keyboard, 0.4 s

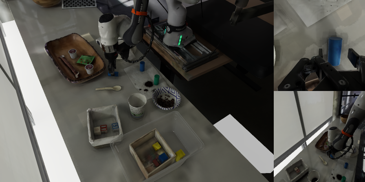R -138 834 873, 0 100 1, -7 1 -100, 57. Camera 871, 0 76 65, 100 0 0

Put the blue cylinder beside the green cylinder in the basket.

> f10 x1
